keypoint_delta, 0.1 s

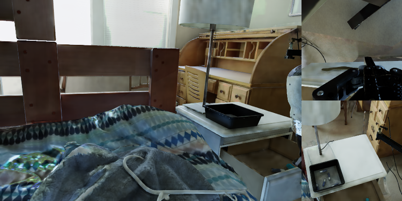R 508 348 531, 39 92 9, -90 40 -18, 0. Camera 359, 1 25 97, 100 -4 0

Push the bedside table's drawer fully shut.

R488512516497502503506499505
